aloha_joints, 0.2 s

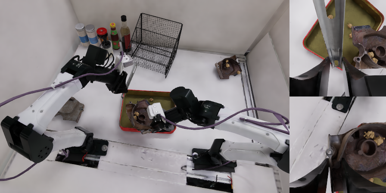R joints 61 62 43 -19 -40 -32, 60 0 174, -28 82 -50, 93 35 5, 24. L joints -22 65 63 -50 32 17, 220 133 213, 29 -70 -66, -80 -55 24, 21. Camera -171 22 826, 50 3 -86, 8 -100 2
[-0.376, 1.130, 1.105, -0.869, 0.559, 0.292, 0.23, 1.064, 1.080, 0.746, -0.332, -0.699, -0.552, 0.26]

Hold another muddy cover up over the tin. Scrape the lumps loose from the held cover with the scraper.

[-0.285, 1.201, 1.158, -1.041, 0.441, 0.272, 0.00, 1.164, 1.153, 0.623, 0.149, -0.544, -0.146, 0.00]
